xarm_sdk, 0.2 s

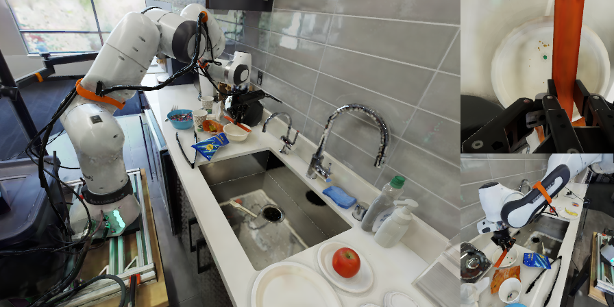R 595 366 278, 0 0 -100, -97 -26 0, 24. Camera 120 -614 810, 34 75 -56, 92 -38 5
arm.set_servo_cartesian([594.9, 365.8, 278.0, 179.8, 0.1, -75.1])
arm.set_gripper_position(234)

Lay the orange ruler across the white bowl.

arm.set_servo_cartesian([606.0, 375.2, 247.5, 179.8, -0.3, -74.8])
arm.set_gripper_position(1)
